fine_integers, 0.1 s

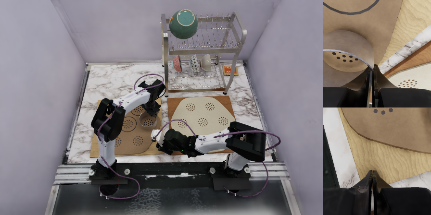R 118 51 31, 19 75 -63, 97 -25 0, 0. L 308 80 63, 17 5 -98, 65 -75 7, 4. Camera -165 40 972, 50 0 -87, -1 -100 0
11758,5106,3076,-19354,-14983,-9153,0,30780,8012,6311,29186,10952,2734,438

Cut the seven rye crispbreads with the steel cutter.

11080,3331,768,-20003,-15436,-8318,0,30996,8444,4668,29290,11215,3006,0
